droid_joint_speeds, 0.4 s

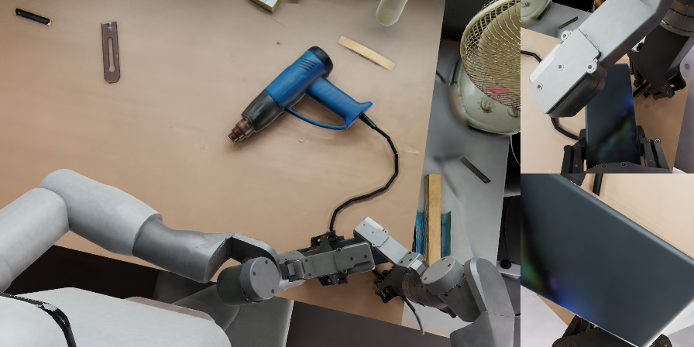R joints -59 66 27 -118 4 42 57, 181 -378 17, -3 15 -99, 83 -55 -11, 18. L joints -42 -5 92 -98 -79 44 51, 208 -281 79, 27 -62 -74, -92 -40 0, 57. Camera 182 -166 857, 19 9 -98, 21 -98 -5

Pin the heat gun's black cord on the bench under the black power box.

[0.00, 0.00, 0.00, 0.00, 0.00, 0.00, 0.01, 0.74, 0.00, 0.00, 0.00, 0.00, 0.01, 0.00, 0.00, 0.70]
